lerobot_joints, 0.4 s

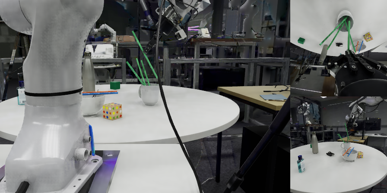R joints -38 39 12 -71 26 90 -120, 640 -193 258, 1 62 -79, -100 1 0, 8. Camera -490 -190 262, 98 0 -19, 0 -100 0
{"j1.pos": -37.7, "j2.pos": 39.5, "j3.pos": 12.4, "j4.pos": -70.8, "j5.pos": 26.0, "j6.pos": 90.2, "j7.pos": -120.5, "grip.pos": 9}

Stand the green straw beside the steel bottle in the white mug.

{"j1.pos": -37.7, "j2.pos": 42.2, "j3.pos": 14.3, "j4.pos": -68.8, "j5.pos": 28.4, "j6.pos": 89.2, "j7.pos": -119.8, "grip.pos": 9}
